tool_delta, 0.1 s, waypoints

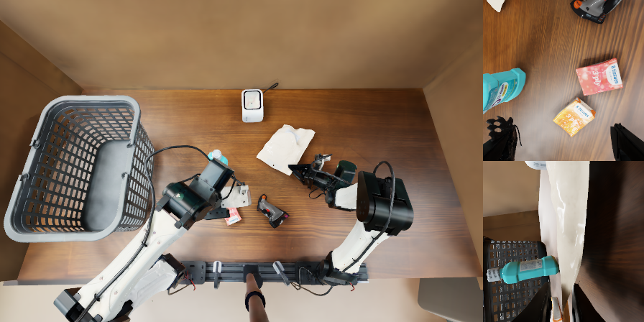R 195 841 295, -83 23 51, 19 97 -14, 14. L -61 680 151, 21 94 26, 13 23 -96, 72. Camera 885, 0 93 36, 100 0 0

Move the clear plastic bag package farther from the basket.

R502499503500499501499 L469492469510501469501
